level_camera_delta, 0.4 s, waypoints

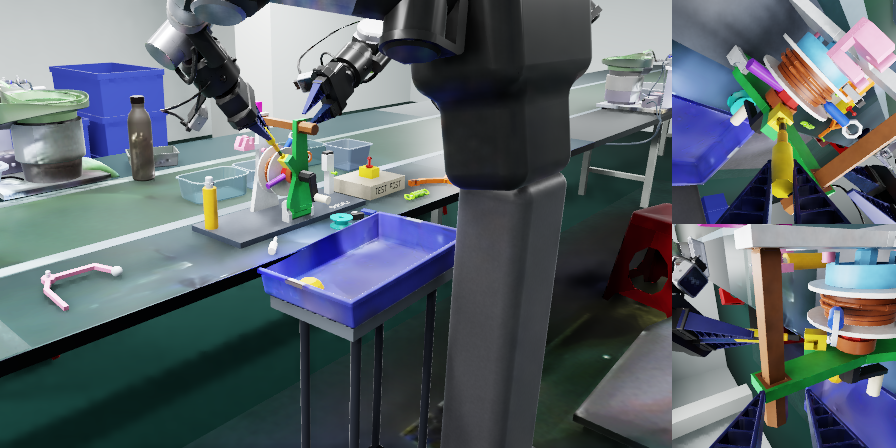R -61 235 1396, -57 50 -65, 33 87 38, 32. L -143 256 1300, 43 77 48, -17 -45 88, 16. Camera 473, 0 33 94, 100 -1 0

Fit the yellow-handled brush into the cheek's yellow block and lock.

R500500500500500500499 L502506503500500500484
